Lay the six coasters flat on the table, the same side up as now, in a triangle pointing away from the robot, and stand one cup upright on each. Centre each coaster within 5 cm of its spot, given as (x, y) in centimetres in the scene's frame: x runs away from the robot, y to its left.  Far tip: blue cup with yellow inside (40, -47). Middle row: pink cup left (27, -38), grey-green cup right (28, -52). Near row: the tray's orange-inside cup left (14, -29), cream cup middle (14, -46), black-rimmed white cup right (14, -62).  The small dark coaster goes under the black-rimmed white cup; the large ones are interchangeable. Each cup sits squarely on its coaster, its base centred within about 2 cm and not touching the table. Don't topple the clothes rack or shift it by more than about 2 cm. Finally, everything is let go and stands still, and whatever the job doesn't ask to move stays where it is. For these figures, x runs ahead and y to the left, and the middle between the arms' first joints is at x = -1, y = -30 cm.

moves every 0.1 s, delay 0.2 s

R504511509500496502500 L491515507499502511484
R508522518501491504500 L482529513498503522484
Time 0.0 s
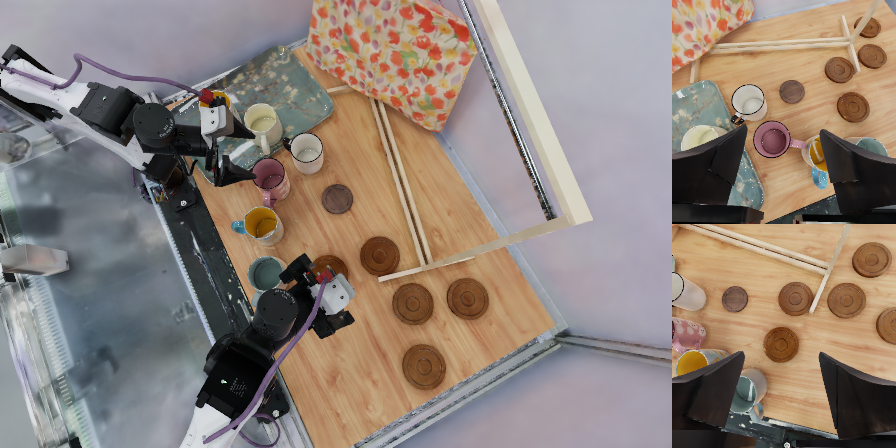C577 R499668261561557555561510422090 L459664326591540512514499401091

R513548521495486508490 L478534524495500532460
R517566520490483510490 L476528528493498537471
R516578517484479511484 L483520527492498534468
R514583514480477511491 L486517525492498530486
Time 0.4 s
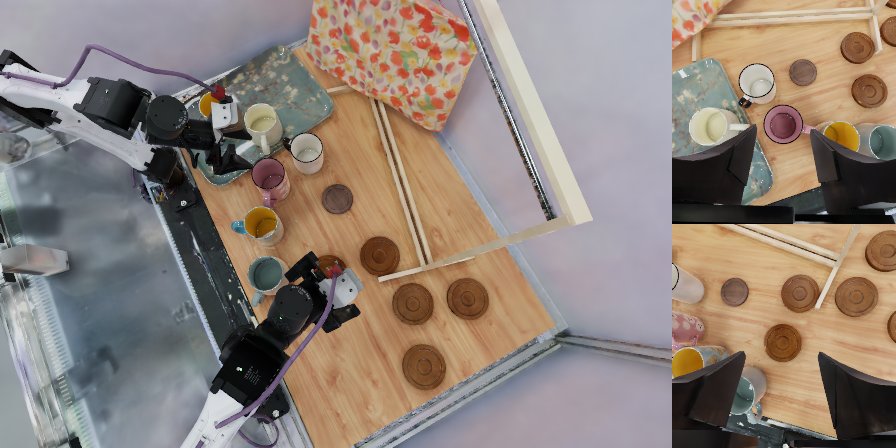C577 R501678263554563556564512424084 L455671332581557514517500402058

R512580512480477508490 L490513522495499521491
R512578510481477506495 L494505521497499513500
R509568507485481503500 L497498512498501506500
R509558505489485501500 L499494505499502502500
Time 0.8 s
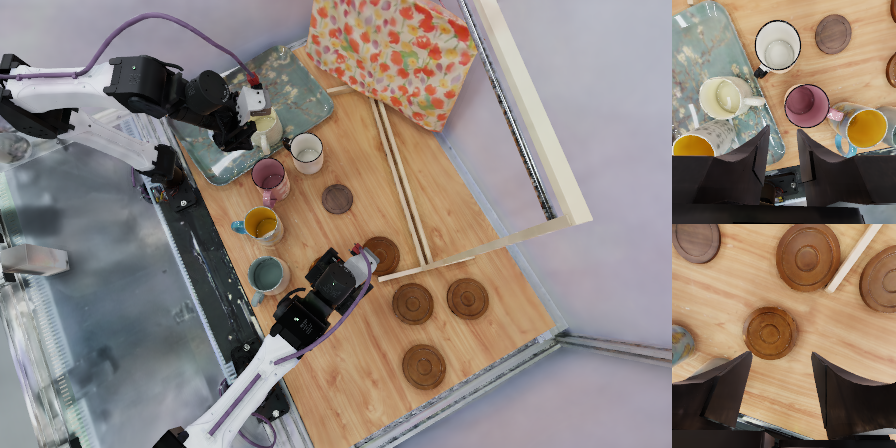C577 R505706265533583545575506434070 L453678342559579516525501403035

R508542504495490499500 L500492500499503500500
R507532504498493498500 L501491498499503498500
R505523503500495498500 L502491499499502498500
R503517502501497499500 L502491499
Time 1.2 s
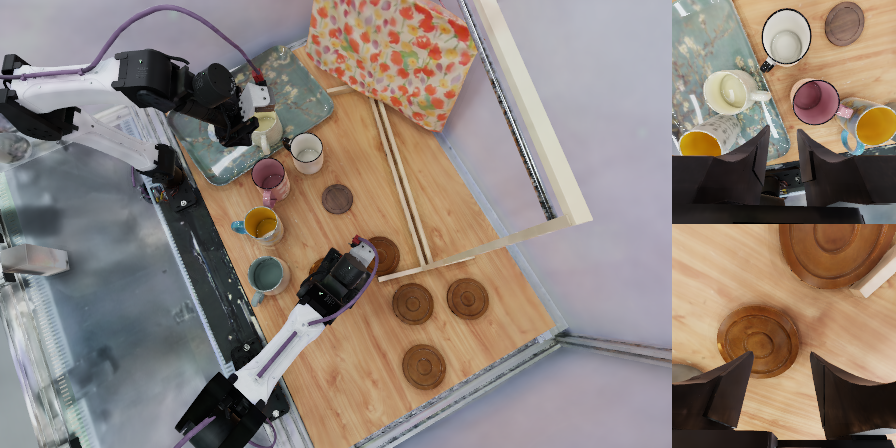C577 R505724265523590536583502444069 L452680345554582515525501403035

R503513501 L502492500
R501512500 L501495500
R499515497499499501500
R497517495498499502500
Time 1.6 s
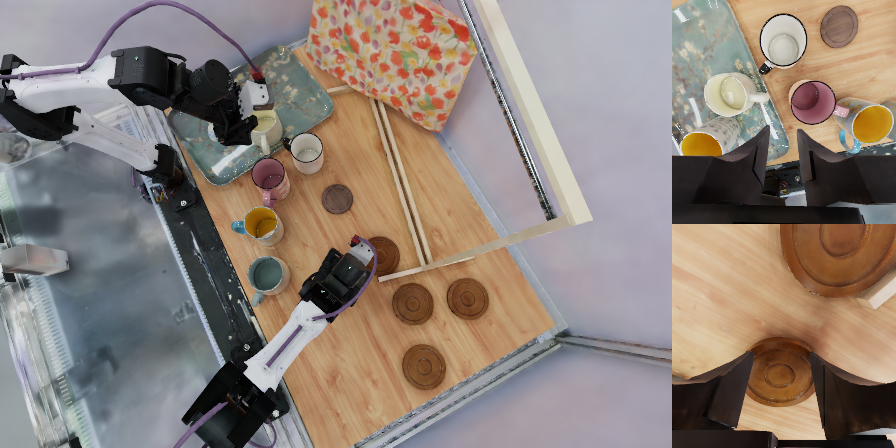C577 R506729266523590537584500446068 L452678344556582514523500403035

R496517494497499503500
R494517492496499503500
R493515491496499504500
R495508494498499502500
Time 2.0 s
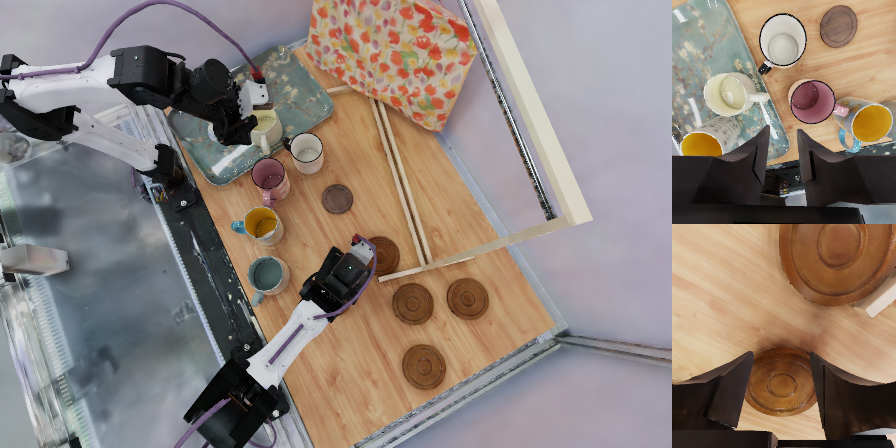C577 R507730268524589538584500447068 L452678344556582513523500403035

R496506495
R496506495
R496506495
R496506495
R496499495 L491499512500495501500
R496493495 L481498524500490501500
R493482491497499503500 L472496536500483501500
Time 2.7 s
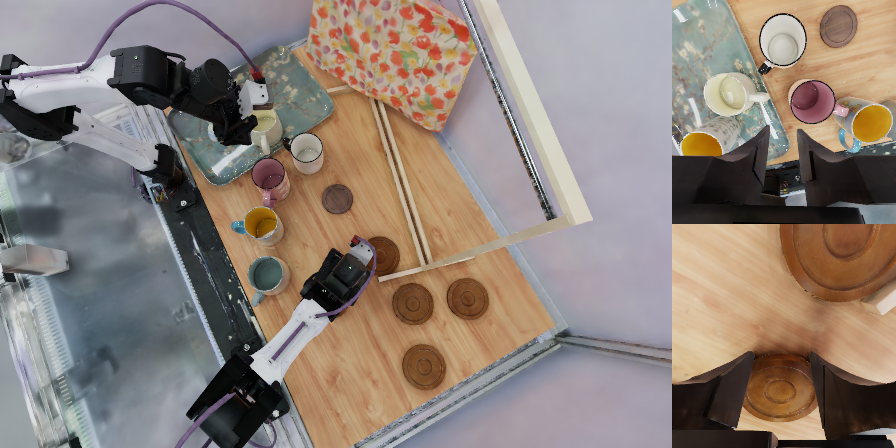C577 R506732267523590537585500447068 L452678345556582514523500403035

R489470487496499505500 L467494540500480500500
R494466480499499503500 L471496534500484501500
R501466475502499500500 L477499528500488501500
R506483464503499498500 L487502514500494502500
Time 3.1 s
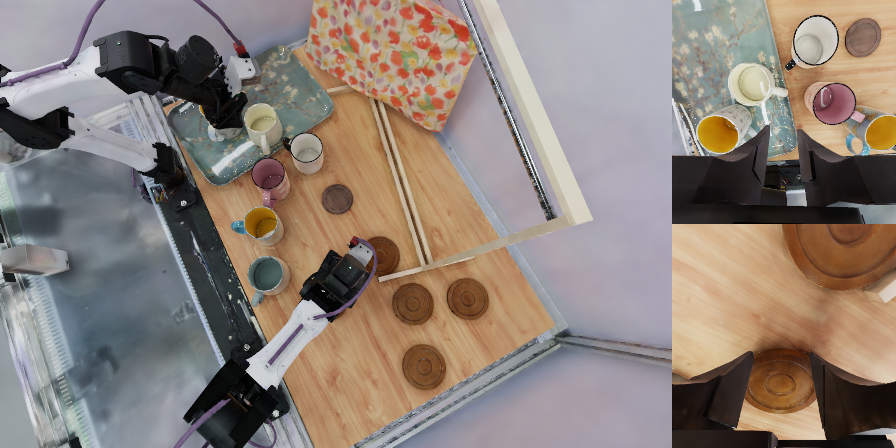C577 R505731265521592534585501447068 L446675354554581522538500408035

R507499457502498498500 L494503505
R501518464500497499500 L498503498
R500525479500496499500 L498503498
R500520495501495498500 L499502498
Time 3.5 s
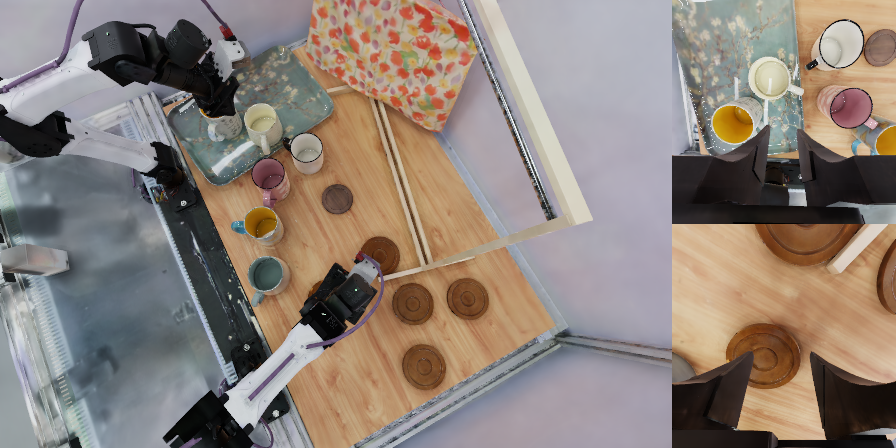C577 R508722256524590537583501444068 L441674362551581529549500413035

R502515502502496498500 L499502497
R502512503501497499500 L499502498
R501511502 L499502498
R500511501 L499502498
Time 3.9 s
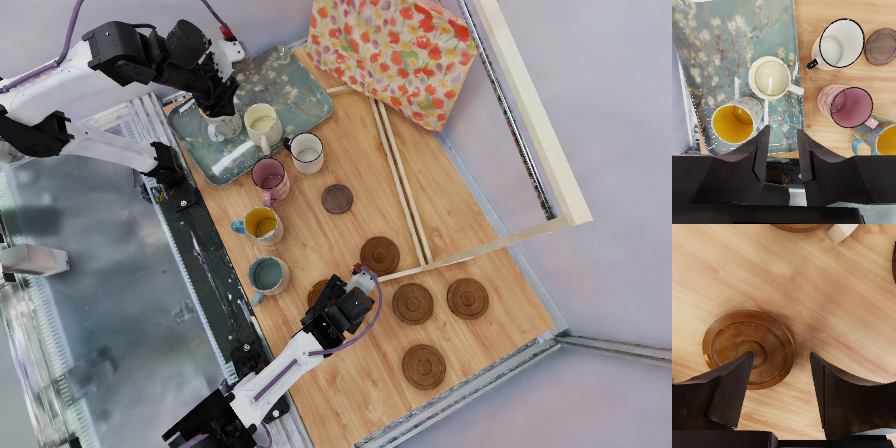C577 R507730250523591536584500445068 L441674362551581529549501413035

R498511499 L499502498
R498510499 L499502499
R497510497 L499503500
R496510496 L500503500
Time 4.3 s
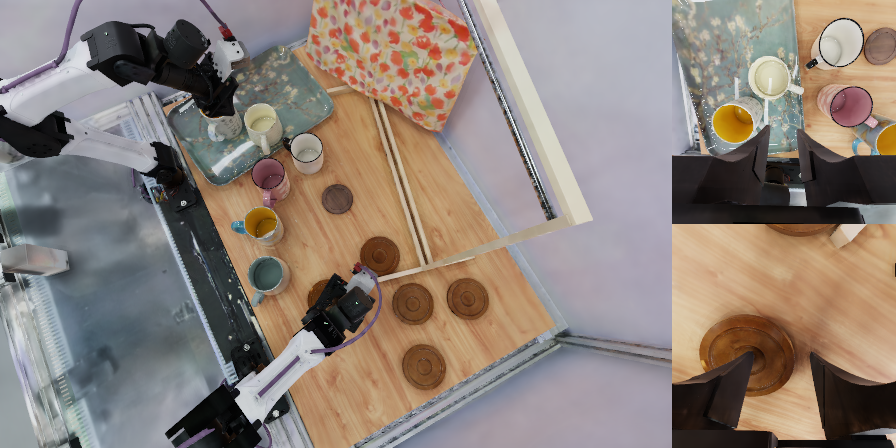C577 R507731251523590537584501446068 L441674362551581529549500413035

R496510495498499501500 L500503499
R496510495498499502500 L500503499
R496510495497499502500 L500502500
R496510495497499502500
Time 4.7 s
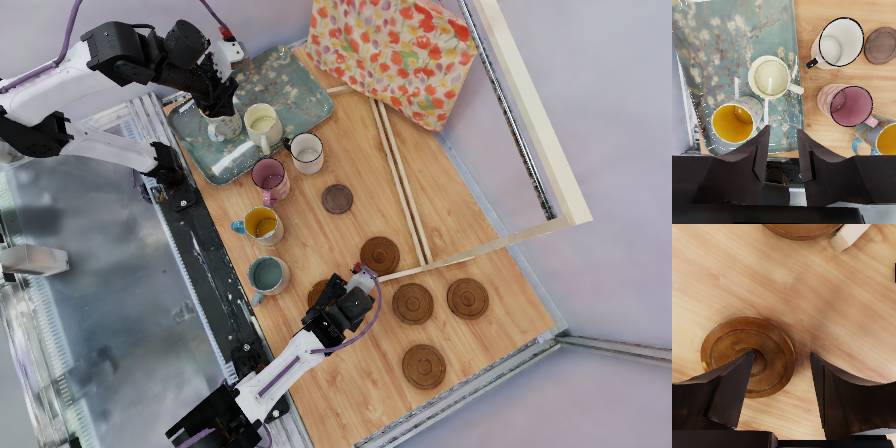C577 R507731251523590538584501446068 L440674361551581529548500413035

R496510495498499502500
R496510495497499502500
R496510495497499502460
R496510495497499502460
R497510494497499501460
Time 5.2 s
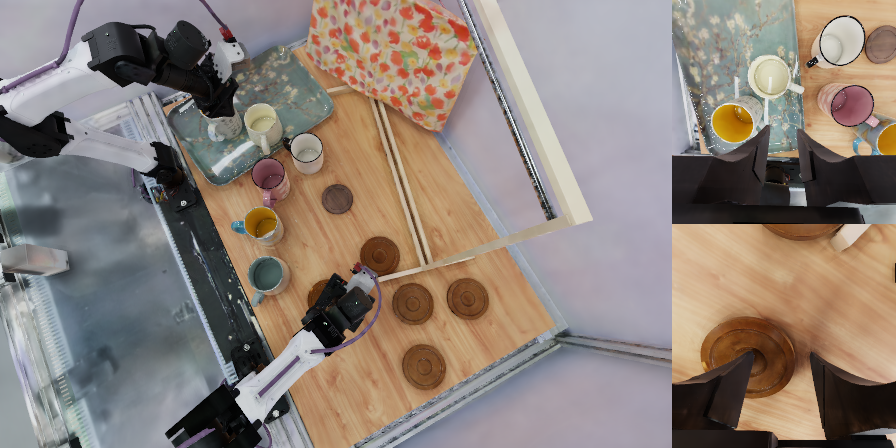C577 R507731252523590538584502446063 L440675361551581528548501413035

R497511491496500501463
R497511491496500501463
R497511491496500501464
R497498492494500503490
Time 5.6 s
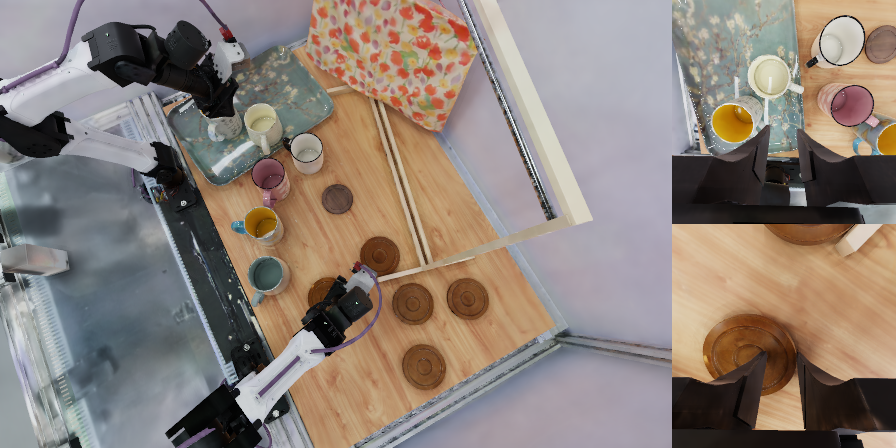C577 R507731252522589540585503447037 L440675361551581528548501412035

R496486492493500505490
R510476498494499503490
R524469506497499500467
R537477512500499497467
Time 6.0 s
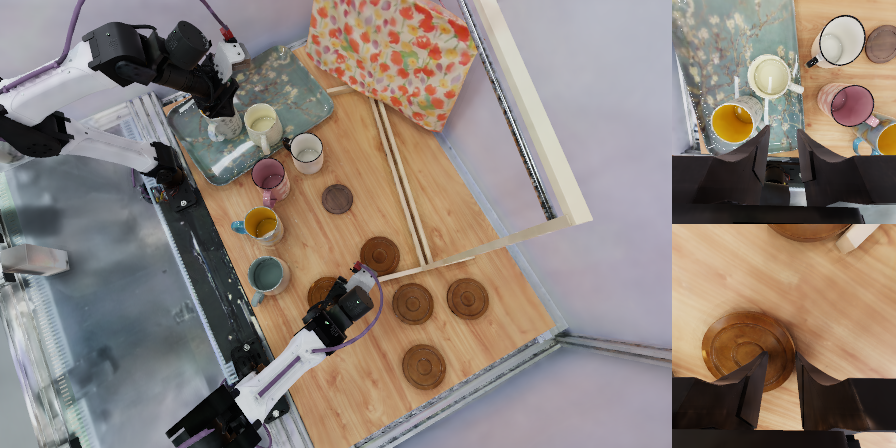C577 R507729252520590538585503447034 L440675361550582528548501412035

R541489512502500496467
R526504505
R514511501
R508507502502499497490
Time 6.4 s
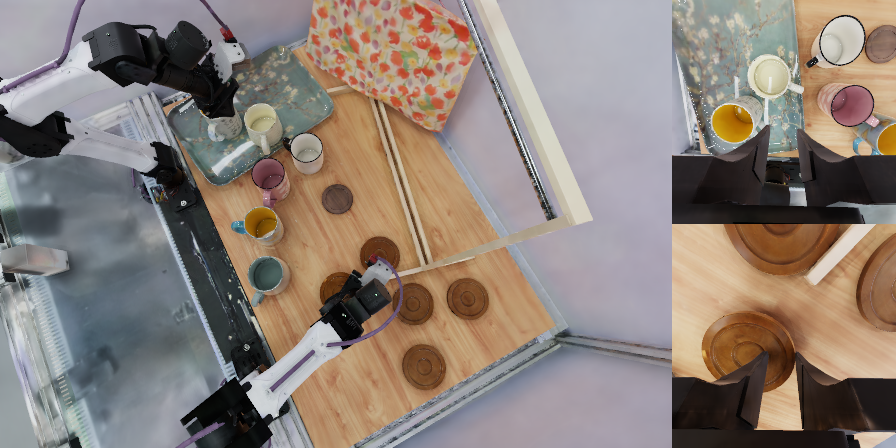C577 R516725254521591536585502447034 L440675361550582528548501412035

R505506501502499498490
R503505500
R502503500
R502501500501499499520
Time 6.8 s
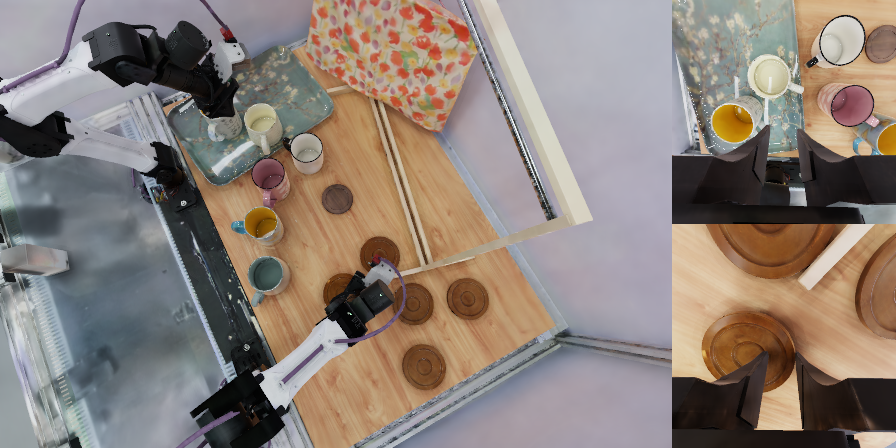C577 R517728254521591535585501447034 L440675361550582528548501412035

R502499501501499499520
R503498501501499499519
R503499501
R503499501
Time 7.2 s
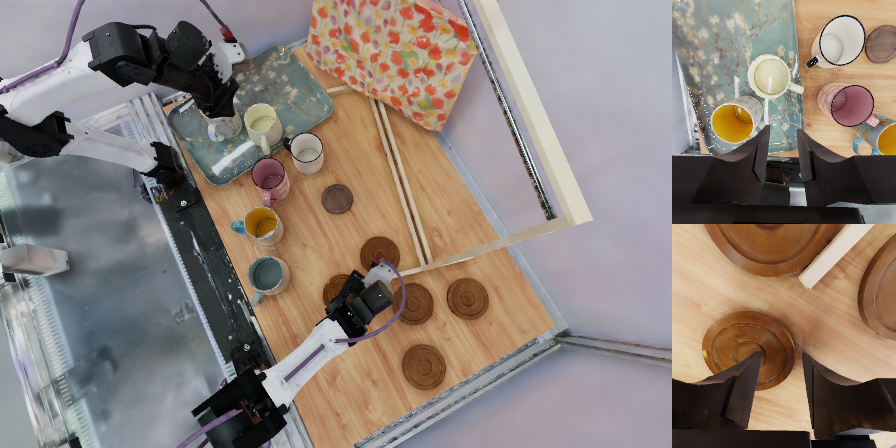C577 R517730254521591535585501447050 L440675361550582528548501412035

R502499501
R502499501
hold
hold
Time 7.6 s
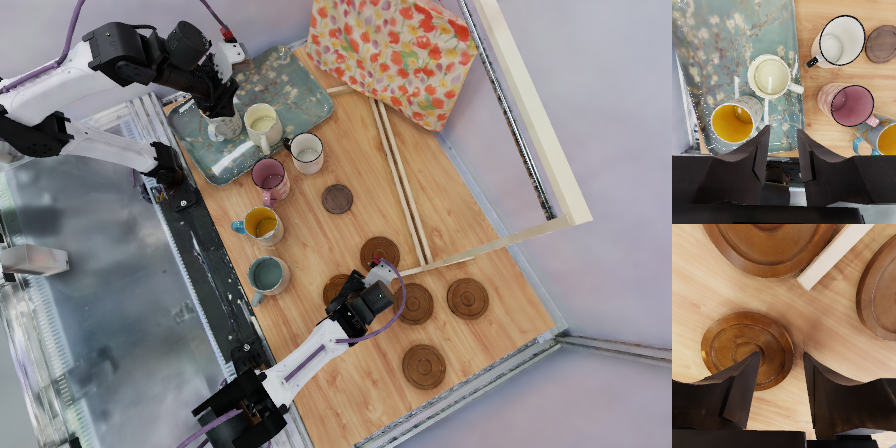C577 R517730254521591535585501447052 L440675361550582528548501412035

hold
hold
R494487497499500503500
R489474493497501505500
R502462486498502504500
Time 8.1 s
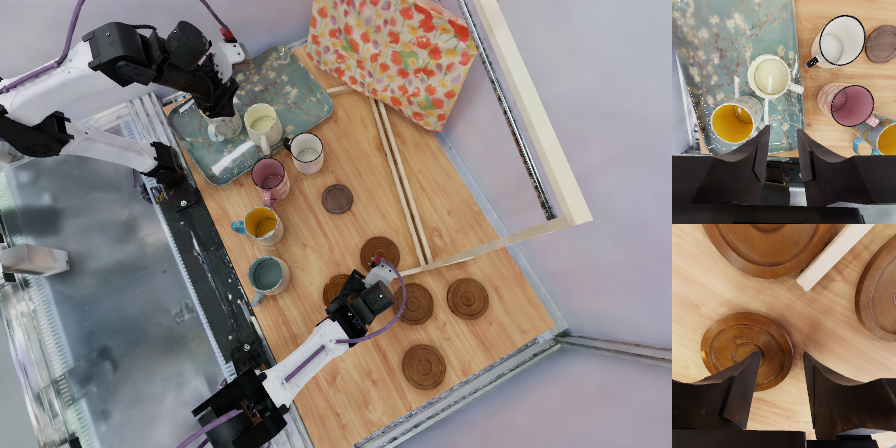C577 R518729254521591536585501447052 L440675361550582528548501412035

R518452482501504502500
R543456468502508499508
R556466458501509499508
R566480457499510500512
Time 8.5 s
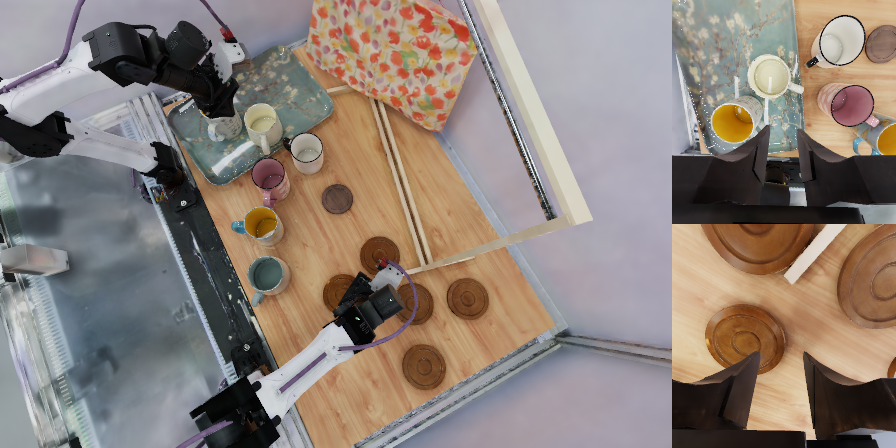C577 R522721251521591535583502444053 L440675361550582528548501412035

R570492462498510501507
R567504486498508501506
R563508507499507499500
R549517522500505498500
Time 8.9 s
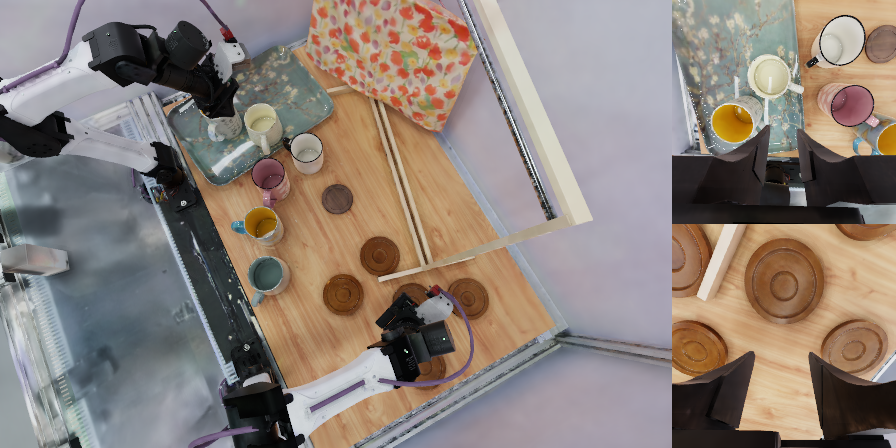C577 R546715238529590532574500432066 L440675361550582528548501412035

R539525526500506498500
R521527520500505499500
R512525515500505499500
R506516509500504498500
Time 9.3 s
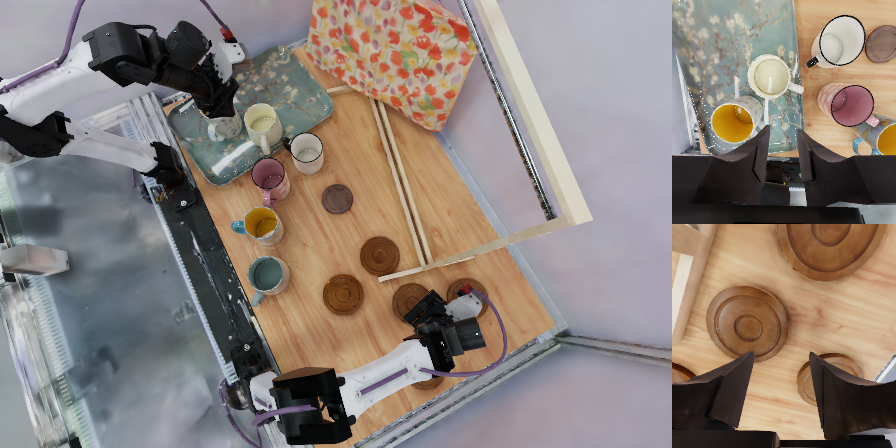C577 R561723241529591531571501430067 L440675361550582528548501412035

R503511506500504498500
R498511504
R496512504
R495512503
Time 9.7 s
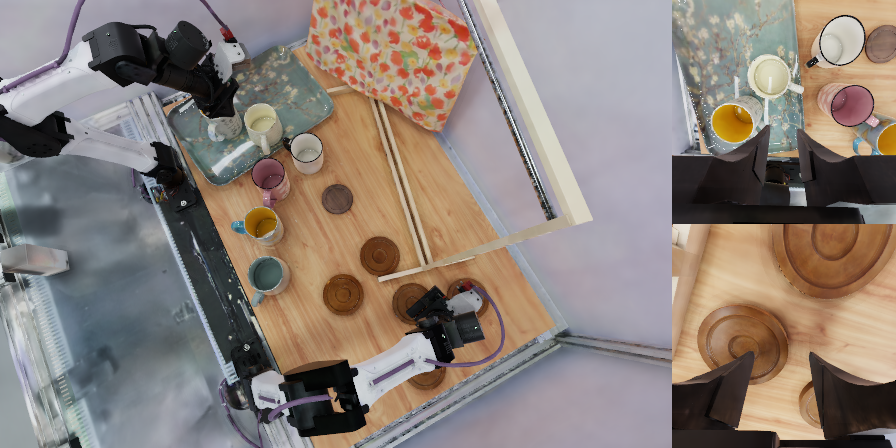C577 R564728243531590531570501428067 L440675361550582528548501412035

R495512503498502502500
R495510503498502502500
R496507503498502502500
R496506503
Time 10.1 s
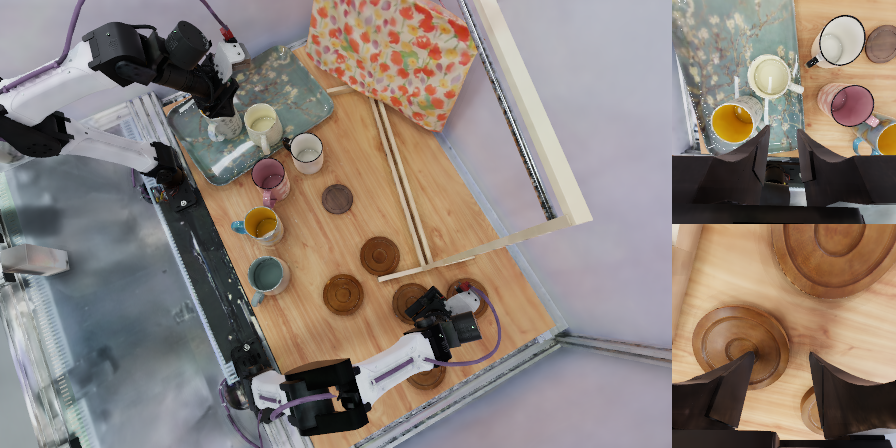C577 R563731243531590531569501428067 L440675361550582528548501412035

R496506503
R496506503
R496506503
R496506503
R496506503
R496506503
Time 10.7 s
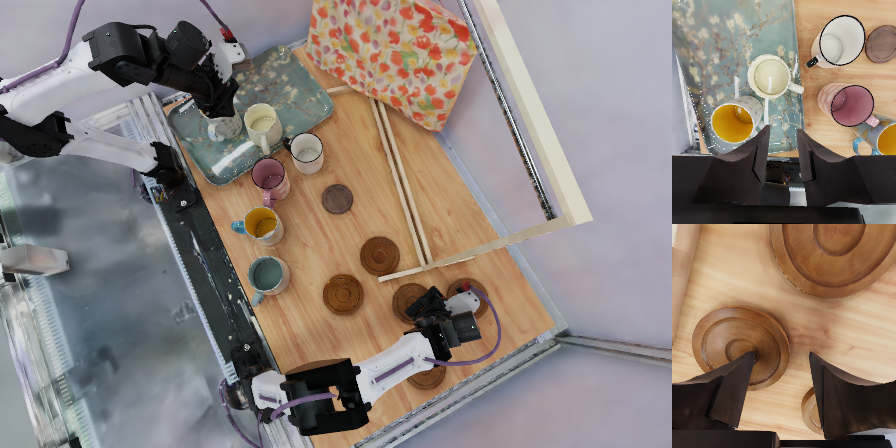C577 R563731243531590531568501427067 L440675361550582528548501412035

R496506503
R496506503
R496506502499500501460
R496506503499500501460
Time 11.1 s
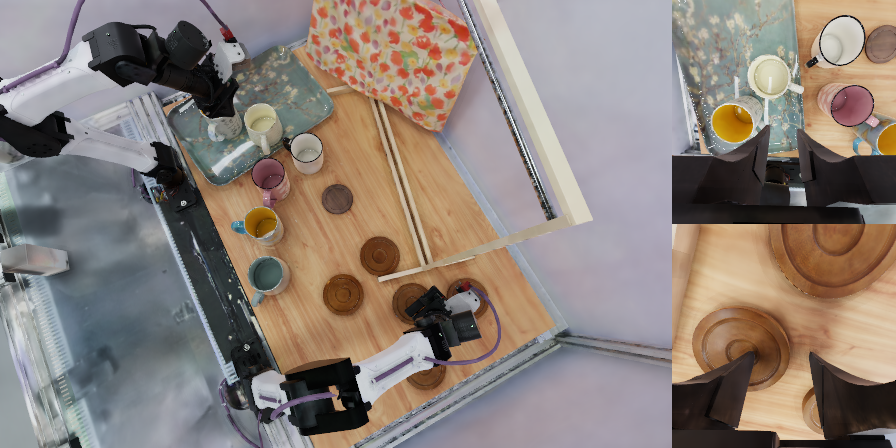C577 R563731243531590531568501427067 L440675361550582528548501412035

R496506501498500501460
R497506497498500501464
R497506497498500501464
R497506497498500501464
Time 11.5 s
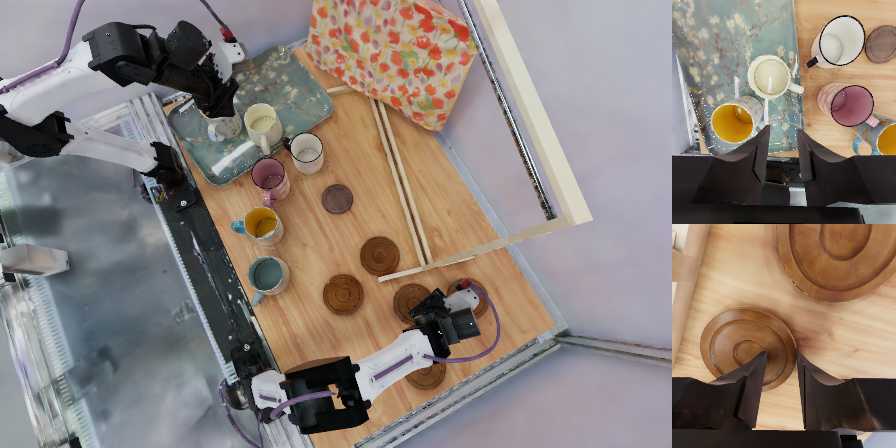C577 R563731245531590532568502427037 L440675361550582528548501412035

R496493497497500504490
R495481497496500507490
R487462492497499506490
R478445488499497503490
R461437481501496499490
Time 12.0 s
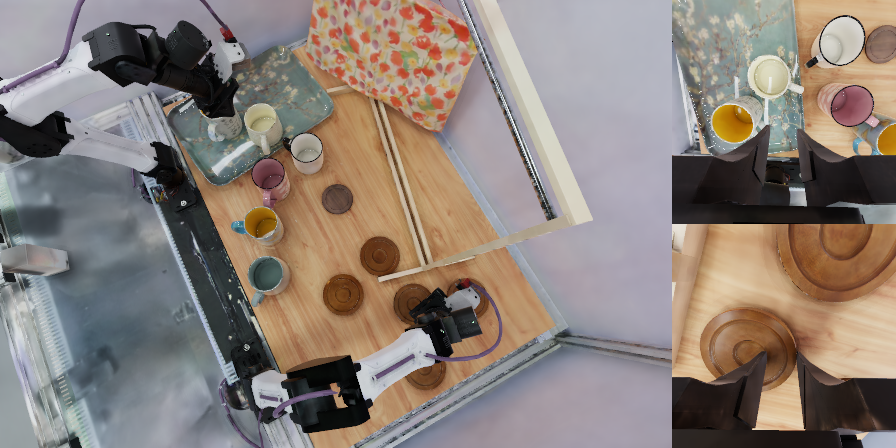C577 R563730244529591529568502427037 L440675361550582528548501412035

R452429476502494494490
R440437487502493493490
R436450499502493493490
R436471524502492495490
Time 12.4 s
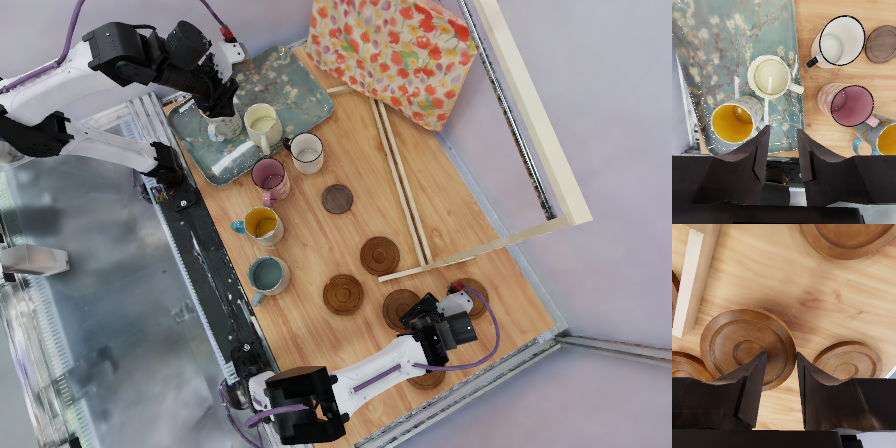C577 R554722241525593527569503428037 L440675361550582528548501412035

R435484544501491496490
R441490560503491496490
R448492564504494495490
R455494566506497495490
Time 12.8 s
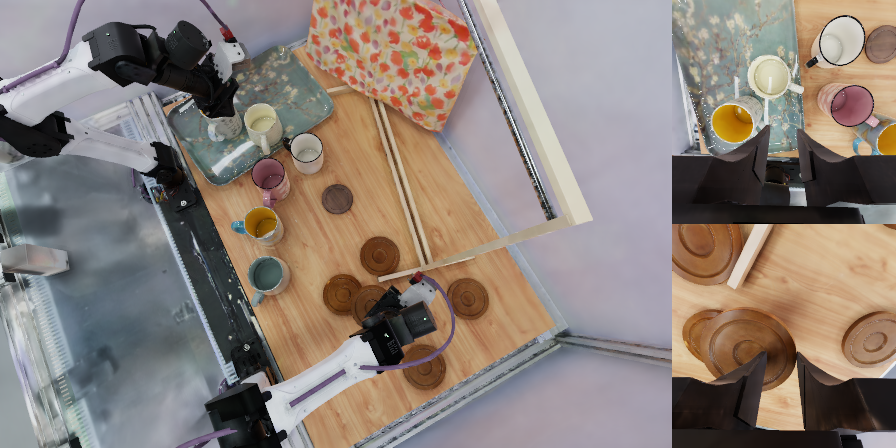C577 R533713244526592529576499435037 L440675361550582528548501412035

R457495568507499495490
R460500568508500495490
R461507566508501497490
R470517553507502499490
